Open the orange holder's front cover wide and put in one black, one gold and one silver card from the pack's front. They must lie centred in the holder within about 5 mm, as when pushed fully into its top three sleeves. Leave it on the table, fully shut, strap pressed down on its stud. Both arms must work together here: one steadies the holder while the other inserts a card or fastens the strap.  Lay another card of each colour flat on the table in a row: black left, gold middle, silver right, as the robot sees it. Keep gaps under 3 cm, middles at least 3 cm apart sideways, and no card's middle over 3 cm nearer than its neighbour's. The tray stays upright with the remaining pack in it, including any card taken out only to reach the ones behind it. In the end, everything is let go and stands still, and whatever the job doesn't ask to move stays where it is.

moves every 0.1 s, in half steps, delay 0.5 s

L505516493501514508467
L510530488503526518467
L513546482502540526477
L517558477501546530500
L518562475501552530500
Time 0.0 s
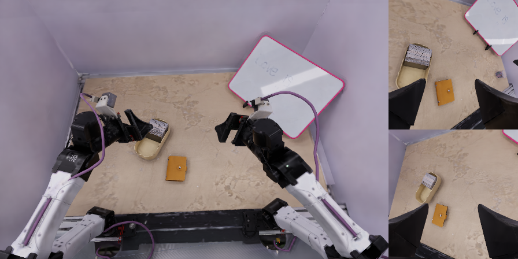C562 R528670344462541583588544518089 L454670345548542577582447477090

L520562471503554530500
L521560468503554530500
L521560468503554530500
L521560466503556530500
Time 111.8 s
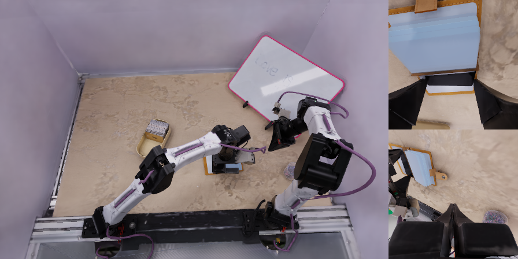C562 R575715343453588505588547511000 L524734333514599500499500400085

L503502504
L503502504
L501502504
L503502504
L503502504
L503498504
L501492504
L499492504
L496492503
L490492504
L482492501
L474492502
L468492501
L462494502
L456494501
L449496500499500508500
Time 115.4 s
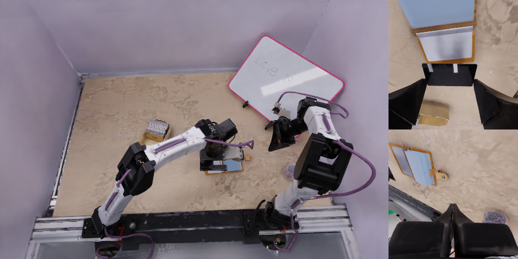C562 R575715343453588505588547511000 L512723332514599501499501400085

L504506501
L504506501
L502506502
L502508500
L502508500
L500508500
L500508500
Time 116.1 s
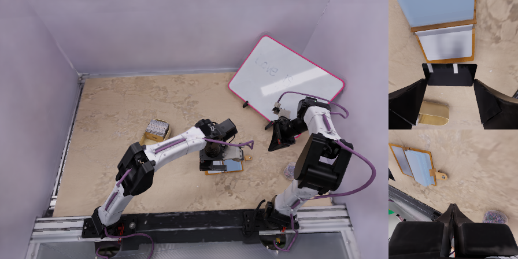C562 R575715343453588505588547511000 L511722332514599501499501400085

L500508500
L500506500
hold
hold
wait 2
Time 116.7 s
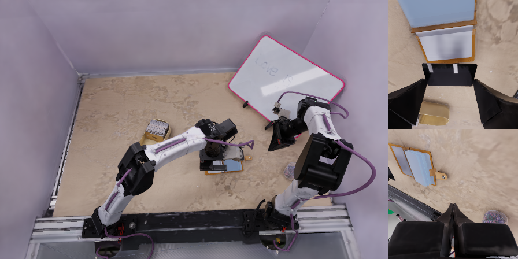C562 R575715343453588505588547511000 L511723332514599501499501400085

hold
hold
hold
L474494488500484500500
L450488480500468500500
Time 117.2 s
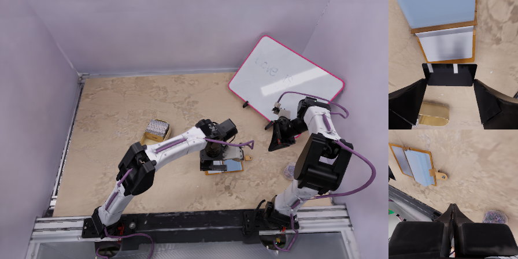C562 R575715343453588505588547511000 L512723332514599501499501400085

L429478471500452500500
L429448475505442493500
L438430481512438488500
L440434479512436488500
L435448476509436491500
L431460476507436493500
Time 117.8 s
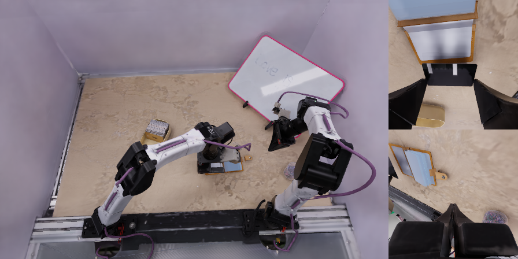C562 R575715343453588505588547511000 L504728328508600498507497400085

L426468479505436495500
L424470482507436495500
R471506496499500496500 L431474487507440495500
R442512493 L440478491507446495500
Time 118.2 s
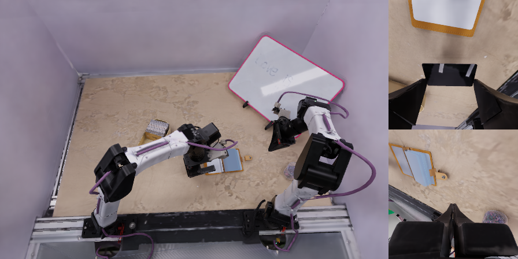C562 R575715343453588505588547511000 L495721325511599503531499405085

R418516493503500491500 L446482494507452495500
R442506503507502491500 L465486497507466495500
R447504512511508490500 L463488496506468497500
R446510517510510488500 L461488498508466497500
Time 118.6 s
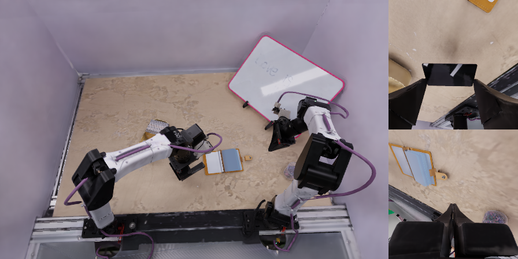C562 R575716343453588504588547510000 L483719321509599506557500418085

R431518509508510489500 L449490496506460497500
R445512511509506491500 L459488498506468497500
R450520518511510490500 L461486498508468497500
R453532524511512490500 L459490496508468497500
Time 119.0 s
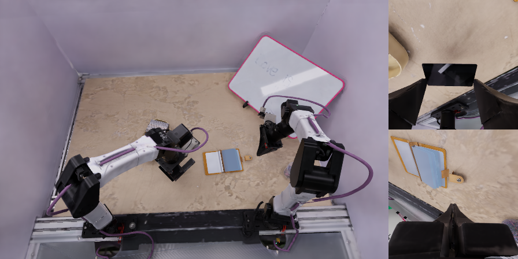C562 R562718339454589500588546513000 L475718320509599509573500432085

R439544522510510488500 L446494492506462499500
R451532522511508490500 L430492493506454499500
R476518528511510494500 L424492496508448499500
R499510531510512496500 L416494491506444499500
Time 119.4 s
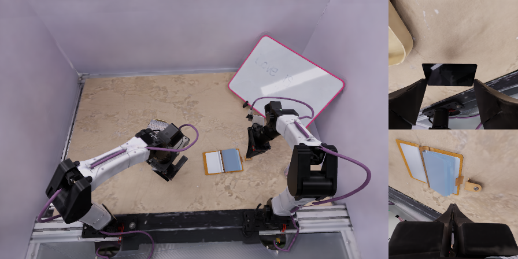C562 R552721337457590499589543514000 L469718319507599511582500443085

R508506525508510497500 L416496491506442501500
R509506521506508497500 L416496491506440501500
R509506517506506497500 L415498487504440501500
R508506515504504497500 L411506486502454502500
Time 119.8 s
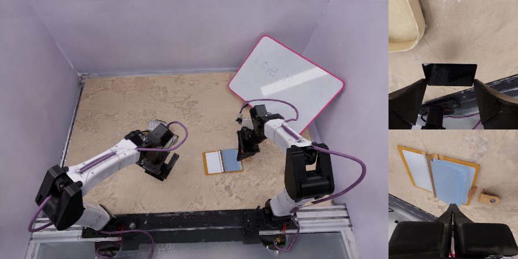C562 R543725336460592500591539514000 L459718318505599512592500461085

R504504510 L406510483503470504500
R503504504 L410514482501484504500
L423532484
L436550490
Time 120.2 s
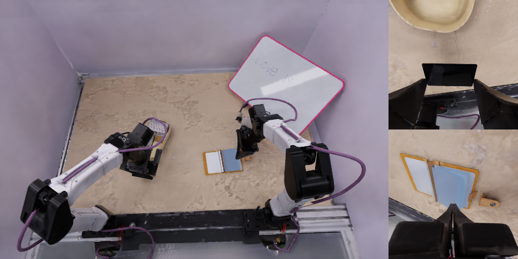C562 R543726338461592503591539512000 L447718318503599515599499485085

L444564495502508502500
L464564502504510499500
L482560511508510499500
L496546513508510499500
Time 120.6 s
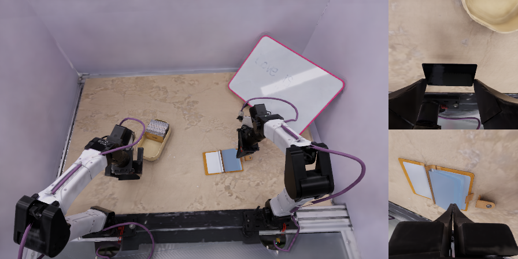C562 R544726340462592505592538511000 L433720316499599516600500506085

L502532512506508499500
L504518514506506497500
L504516510506504497500
L502514502
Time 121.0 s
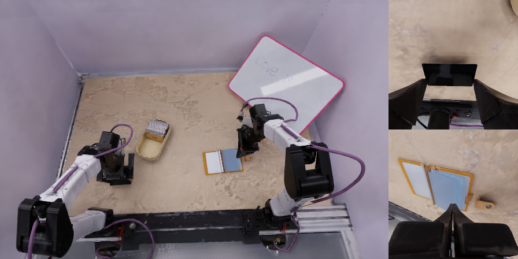C562 R544727340462592505592538511000 L423729314497599514600502508085

L501510496
L501508496500502498514
L501508496500502500505
L503508495
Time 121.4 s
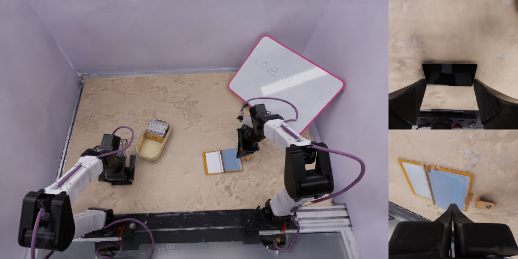C562 R544727340462592505592538511000 L423734315497599516600502505085

L503508495
L503508495
L503508495
L503508495
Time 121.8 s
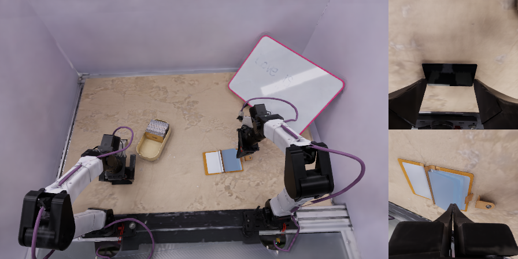C562 R544727340462592505592538511000 L423734316498599517600502504086

L503508495
L503496495
L503482495
L503472495
L503462495
L504456499
L504458499
L504464497
L503468495
L503468495
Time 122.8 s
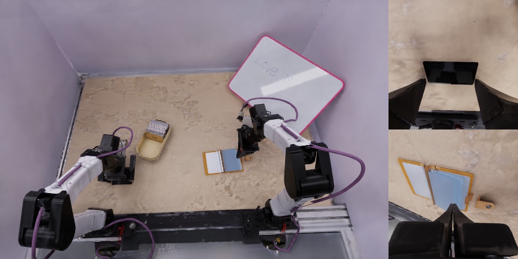C562 R544727340462592505592538511000 L423734315498599515600502504089

L504468497
L504472497
L504478497
L504482497
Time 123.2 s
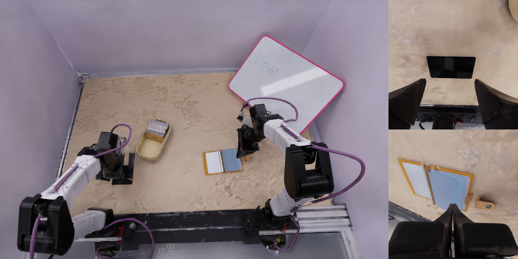C562 R544727340462592505592538511000 L423729316498599516600502504089

L504484499
L504484501
L505486503
L504492501
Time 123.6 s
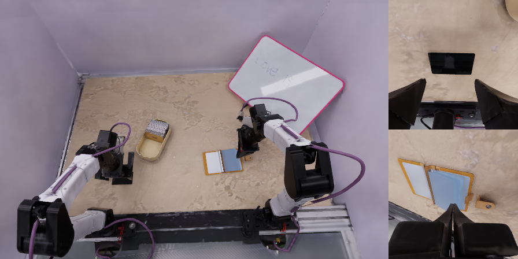C562 R544727340462592505592538511000 L423727315497599516600502504089

L504498499
hold
hold
hold
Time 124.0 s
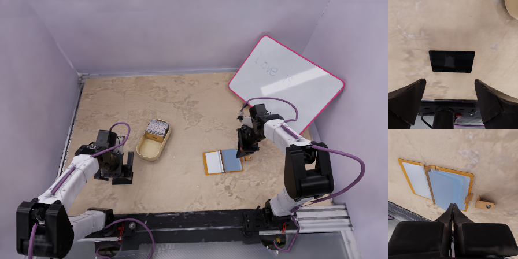C562 R544727340462592505592538511000 L423726315497599516600502504089

hold
L509484509505512503495
L519466515507524507495
L521456519512538510494
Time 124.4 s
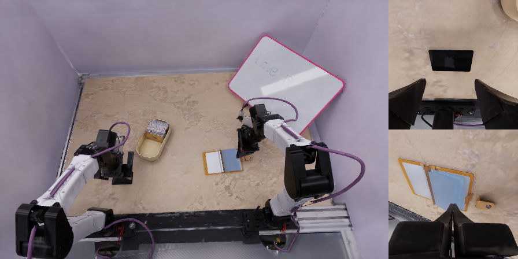C562 R544727340462592505592538511000 L423725315498599516600502504089

L517456518514544514494
L508462511515548518494
L503466508514552522494
L502464512514552522494
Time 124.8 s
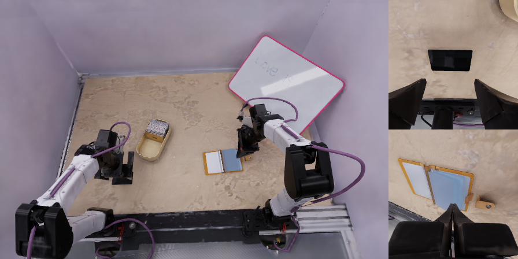C562 R544727340462592505592538511000 L424724316498599517600502502086

L502464514516554524494
L501464516516554524494
L501464516518554523494
L499464518518554523494
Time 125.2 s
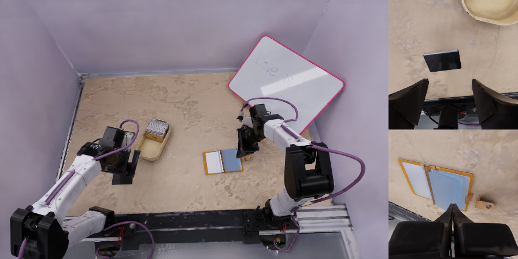C562 R544727340462592505592538511000 L430717318500597525598505481078

L500464522518554523494
L502466526518554523494
L503468530520556523494
L505472532520556523494
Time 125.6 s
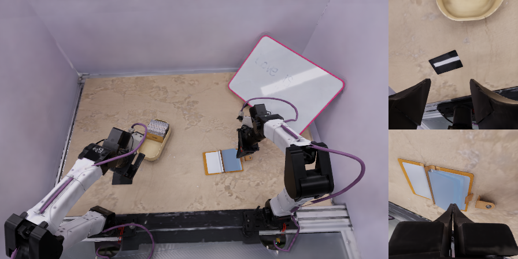C562 R544727340462592505592538511000 L432712319500595532589514458070

L508472537522556523494
L513476544524556521494
L516478550525556520494
L519482554525556518495
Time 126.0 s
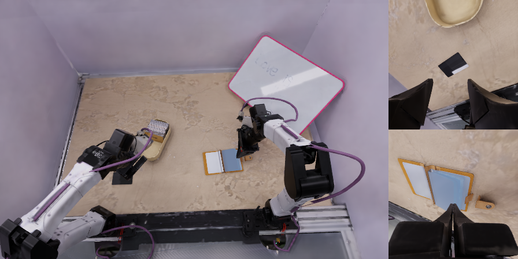C562 R544726340462592505592538511000 L434708321502592539575525438062

L519488556525558518500
L521496555525558518500
L520502551525560518500
L520508549523560519500
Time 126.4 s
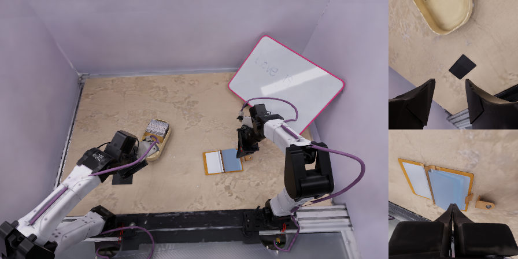C562 R544726340462592505592538511000 L436705323505590543554534423054

L522506549523560519500
L525504553523560517500
L523506555523558517500
L521508555521558517500
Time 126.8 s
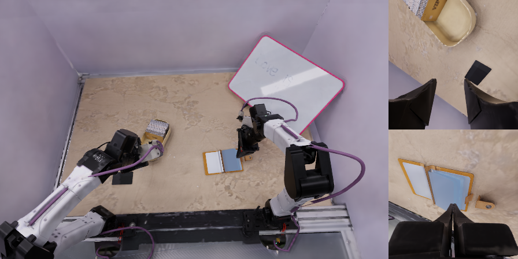C562 R544726340462592505592538511000 L438703330509586550530545416051

L523510555521560517500
L523512555519560517500
L525514555521562517500
L525514555521562517500
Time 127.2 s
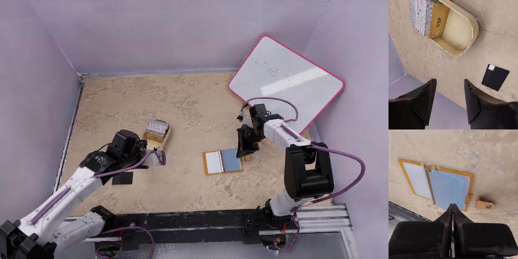C562 R544726340462592505592538511000 L441703335517583553503554416051

L527514554521562517500
L533522555516550514500
L537530555513536508500
L537530555511524504500
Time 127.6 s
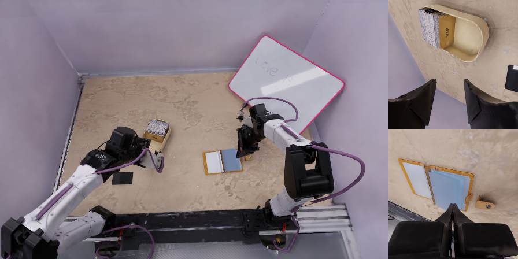C562 R544726340462592505592538511000 L444703342525580555475560424051

L532522552512516500500
L525510543512512498500
L520506535512510496500
L517506530510508496500
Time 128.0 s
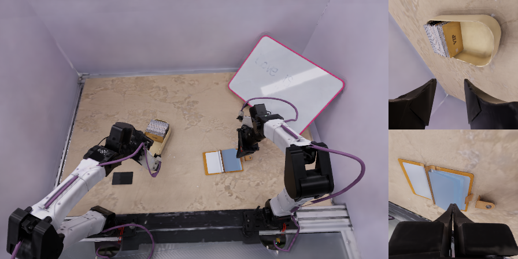C562 R544726340462592505592538511000 L447706349531580552454560435051

L516510526508506497500
L514514522508506497500
L514516522508506497500
L513518520506506497500
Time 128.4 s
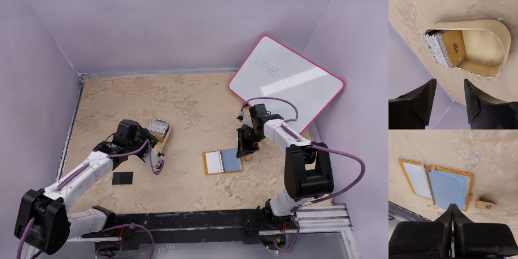C562 R544726340462592505592538511000 L449710353532580551451560437051

L512522514504506499500
L509520509504506499500
L509514507504506499500
L507512505504506499500
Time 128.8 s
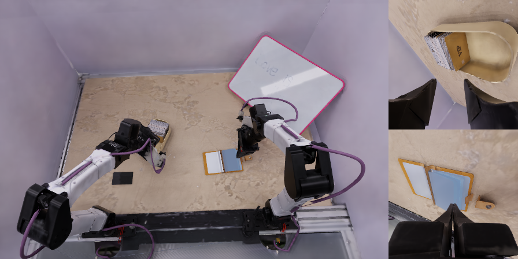C562 R544726340462592505592538511000 L450712355533579552450561438051

L506514501
L506514501
L506516499
L506514499
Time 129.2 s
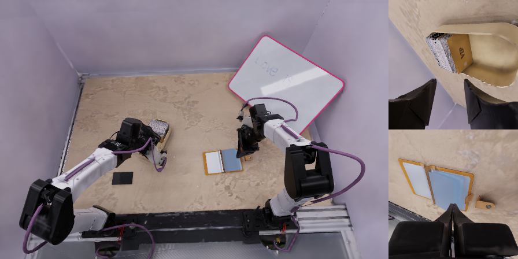C562 R544726340462592505592538511000 L451712357533578553451563439051

L504512499
L504504501
hold
hold
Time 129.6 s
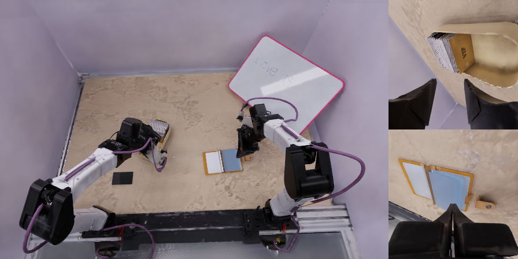C562 R544726340462592505592538511000 L451713358534577554451563440051

hold
hold
hold
hold
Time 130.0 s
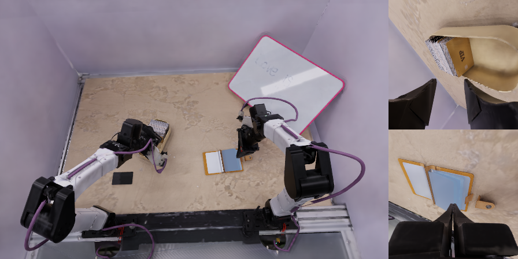C562 R544726340462592505592538511000 L452714358535577553449563441051

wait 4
L500516498
L499528496
L500528498
L501524504
L504514510504502497500
L504512510506502497500
L503512508
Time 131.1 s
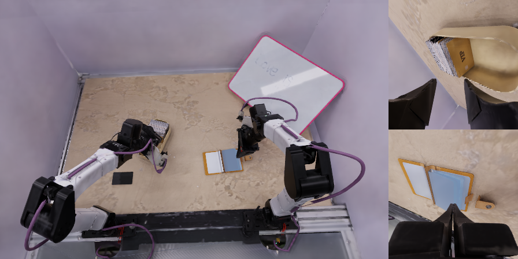C562 R544726340462592505592538511000 L452715357535577553449563441051

L502512510
L502510512
L502506510
L502504510
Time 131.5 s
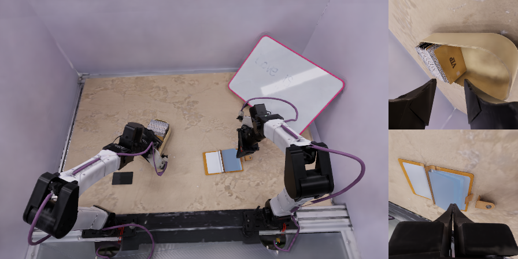C562 R544726340462592505592538511000 L452720356535579551448561440051

L502500510
L500500510
L499498506
L499496506
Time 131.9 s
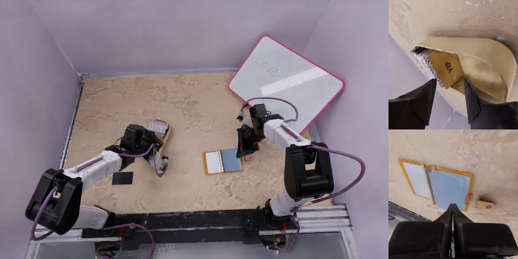C562 R544726340462592505592538511000 L452724356535579551448562441051

L499496506
L499496506
L499496506
L499498504
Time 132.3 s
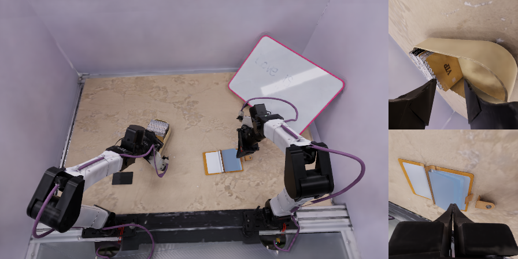C562 R544726340462592505592538511000 L452725357535578551449562441051

hold
hold
hold
L500500500500500500495
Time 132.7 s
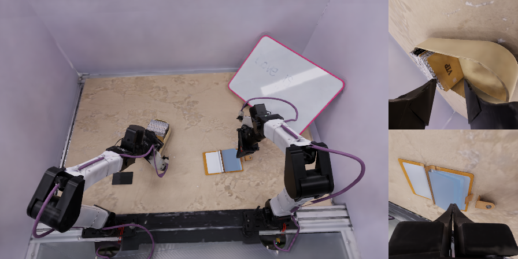C562 R544726340462592505592538511000 L453724357536577552449563442051

L500500500500500500495
L500500500500500500492
L500500500500500500492
L500500500500500500492
L500500500500500500492
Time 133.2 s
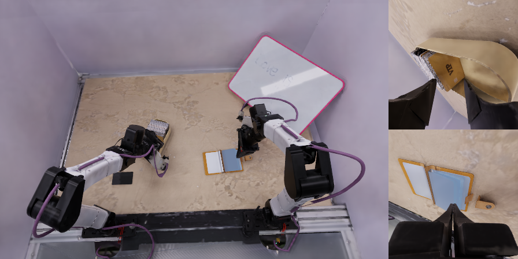C562 R544726340462592505592538511000 L453724357536577552449563442050

L500500500500500500492
L500500500500500500493
hold
L497502496
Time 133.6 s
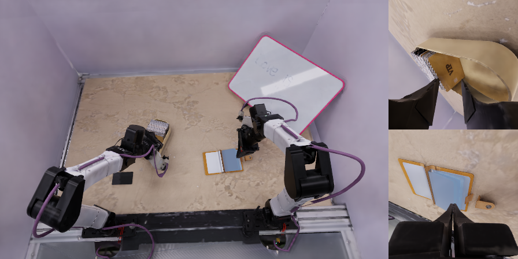C562 R544726340462592505592538511000 L453724357536577552449563442040

L497504496
L497504496
L497504496
L497504496
